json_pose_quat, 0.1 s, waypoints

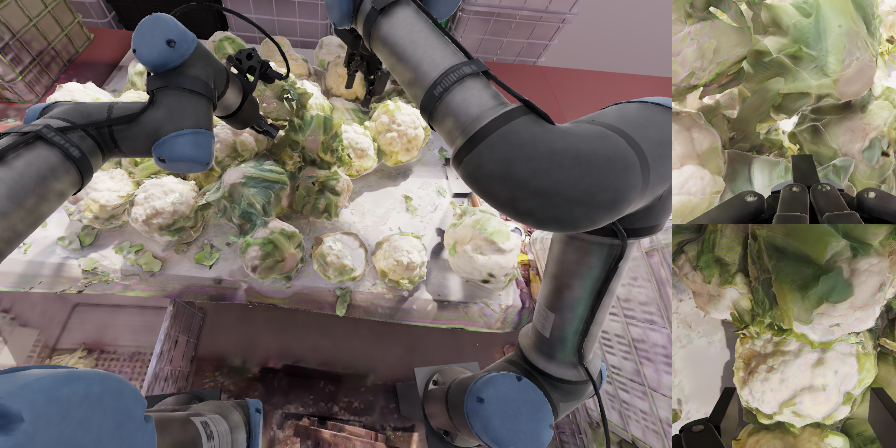R 704 -134 289, -9 19 -98, 90 43 0, 75. L 590 84 274, 38 -33 -87, -65 -76 1, 0. Camera 70 2 757, 49 -9 -87, -9 -99 5
{"right": {"position": [0.704, -0.134, 0.289], "rotation": [0.089, -0.532, -0.840, -0.057], "gripper": 0.075}, "left": {"position": [0.590, 0.084, 0.274], "rotation": [0.091, 0.907, -0.331, 0.242], "gripper": 0.000}}

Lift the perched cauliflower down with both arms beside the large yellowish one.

{"right": {"position": [0.726, -0.117, 0.287], "rotation": [0.090, -0.526, -0.844, -0.056], "gripper": 0.074}, "left": {"position": [0.604, 0.078, 0.253], "rotation": [0.091, 0.908, -0.330, 0.242], "gripper": 0.001}}
